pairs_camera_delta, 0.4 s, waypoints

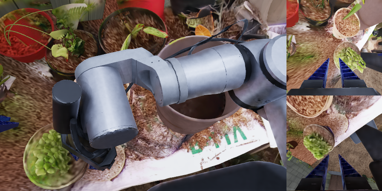R -140 157 559, -28 48 83, 85 53 -2, 34. L -340 66 603, 43 8 90, 84 34 -43, 35. Camera 807, 0 -41 -91

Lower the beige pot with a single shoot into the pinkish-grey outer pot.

R: position x=+53 y=-126 z=-18 rotation rx=+11.3 ry=-9.5 rz=-21.1 grip=+14 | L: position x=+6 y=-49 z=-55 rotation rx=-13.4 ry=-8.9 rz=-20.1 grip=+14
